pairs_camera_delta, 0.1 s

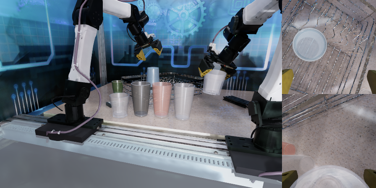R 294 -74 751, -38 69 62, 92 19 35, 78. L 55 -201 944, 51 71 49, 79 -16 -59, 90. Camera 294, 0 -96 -27

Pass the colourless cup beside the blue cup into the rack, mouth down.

R: position x=-17 y=-25 z=+19 rotation rx=-0.5 ry=-0.8 rz=+15.8 grip=-41 | L: position x=+10 y=-9 z=-10 rotation rx=-4.9 ry=+1.6 rz=-13.5 grip=+1
